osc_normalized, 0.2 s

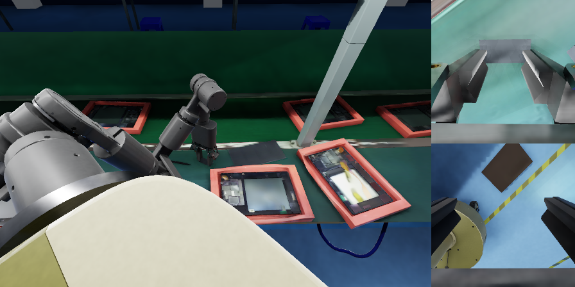R 462 -417 129, 2 1 -100, 3 -100 -1, 78. L 428 435 25, 0 0 -100, 28 -96 0, 36. Base. Head 46 47. Camera 99 43 675, 48 48 -74, 71 -71 0

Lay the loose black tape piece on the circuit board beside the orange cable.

[0.000, 0.000, 0.000, 0.000, 0.000, 0.000, -1.00, 0.001, -0.002, -0.011, 0.000, 0.000, 0.000, 0.03, 0.000, 0.000, 0.000, 0.000, 0.000]
